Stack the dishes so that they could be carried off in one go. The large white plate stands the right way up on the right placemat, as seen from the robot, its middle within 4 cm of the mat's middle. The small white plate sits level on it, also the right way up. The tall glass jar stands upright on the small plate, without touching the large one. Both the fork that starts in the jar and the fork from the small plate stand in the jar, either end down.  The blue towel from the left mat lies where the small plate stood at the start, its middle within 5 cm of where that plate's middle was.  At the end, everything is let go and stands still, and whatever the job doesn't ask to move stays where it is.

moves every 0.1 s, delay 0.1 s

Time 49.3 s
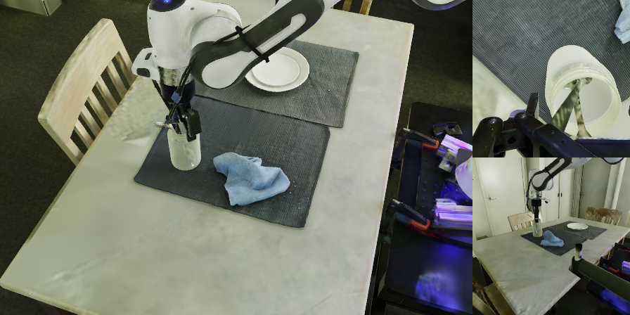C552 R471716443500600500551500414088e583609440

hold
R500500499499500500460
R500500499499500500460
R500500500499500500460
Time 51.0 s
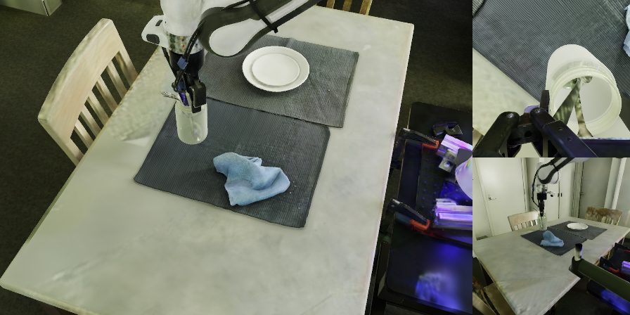C552 R477705458499600501542501409069e591601445

R563479561499510500490
R561481560499511501490
R559482559499511501490
R557482559499512501490
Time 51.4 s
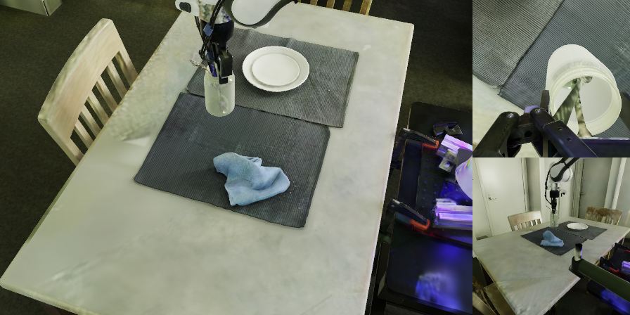C552 R494703479501600500530500404069e601593449

R555483559499512502490
R554484560499512502490
R553485560499511502490
R552486560500511502490
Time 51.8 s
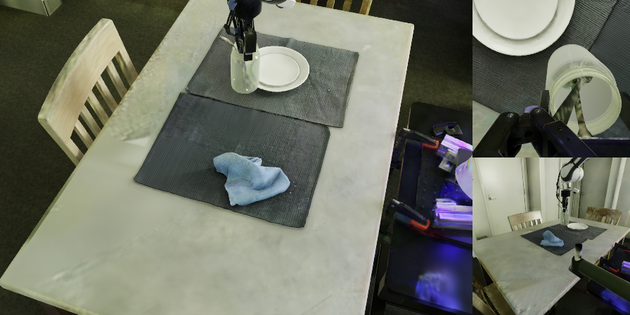C552 R510702499502600500515500401069e608589452

R546489555500509503490
R541491550499507503490
R533494540499505503490
R527497533499504503490
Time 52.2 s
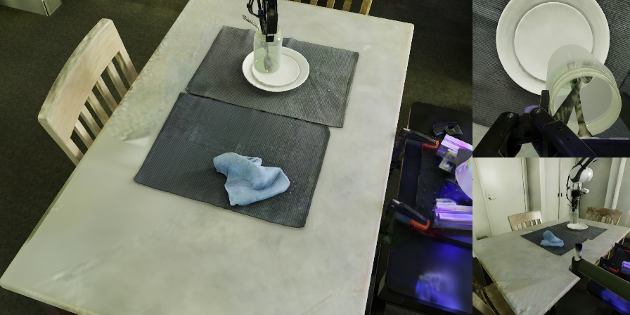C552 R525703518503600501504500400069e613588456

R518501523499502503490
R511505516499501503490
R503505509499500503490
R499505504499499503490
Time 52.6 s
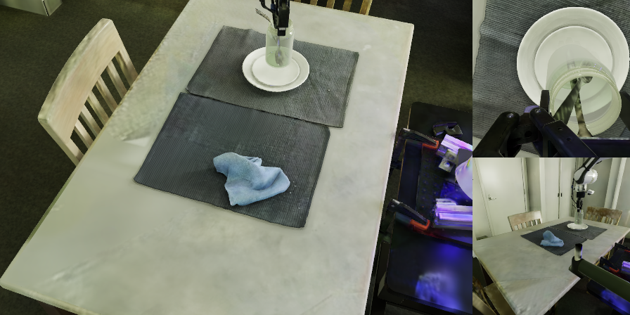C552 R532705526503600500499501400069e615588458

R496500502499499503490
R496496502499499503490
R496493502500499503490
R496491503500499503490
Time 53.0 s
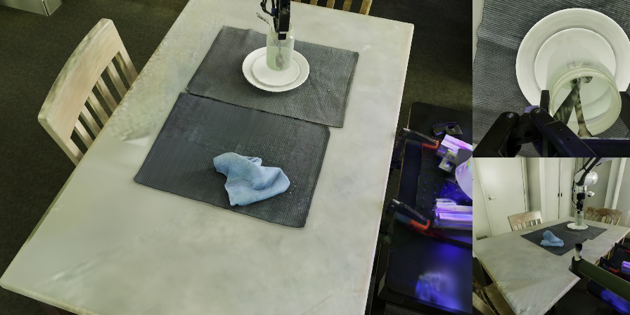C552 R533708526503600500499500400069e615589459

R496491502500499503490
R496491502499499503490
R497491502
R498492501
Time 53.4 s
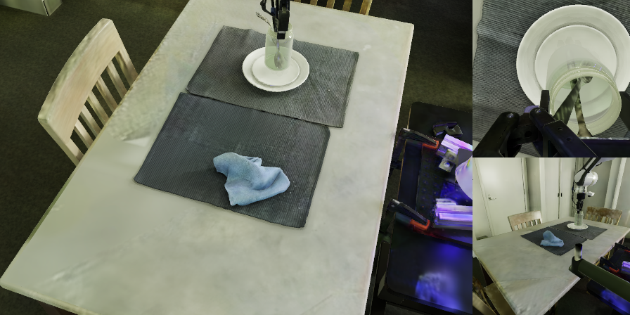C552 R532708527501600500499500400069e615589459

R499492501
R499494499
R499497498
R500500498
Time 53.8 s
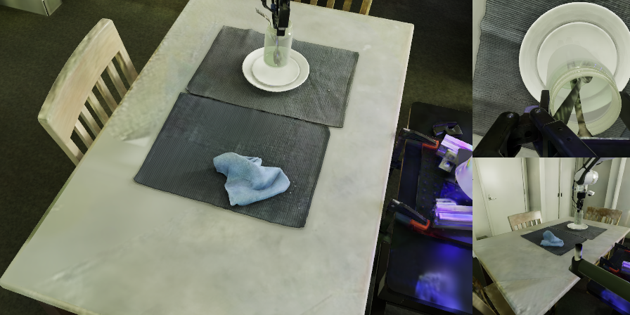C552 R531706527499600500500500400069e615588458

R502501498
R502502499
R503502499
R502502499
R502501499
